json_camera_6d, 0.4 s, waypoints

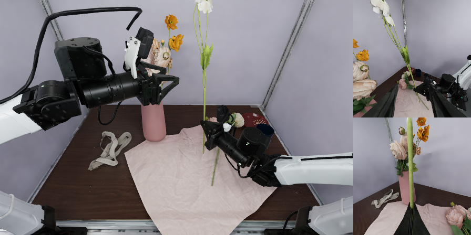R 97 20 598, -60 -57 56, 79 -32 52, 2. L -22 -103 413, 84 -31 44, 54 56 -63, 57. Camera 667, 1 -77 -64
{"right": {"position": [0.097, 0.020, 0.598], "rotation": [0.116, -0.754, -0.646, 0.793, -0.322, 0.518], "gripper": 0.002}, "left": {"position": [-0.022, -0.103, 0.413], "rotation": [0.053, -0.768, -0.639, 0.541, 0.560, -0.628], "gripper": 0.057}}

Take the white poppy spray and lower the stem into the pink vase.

{"right": {"position": [0.081, -0.024, 0.569], "rotation": [0.202, -0.607, -0.769, 0.763, -0.395, 0.512], "gripper": 0.000}, "left": {"position": [-0.026, -0.111, 0.406], "rotation": [0.025, -0.773, -0.634, 0.550, 0.540, -0.637], "gripper": 0.058}}
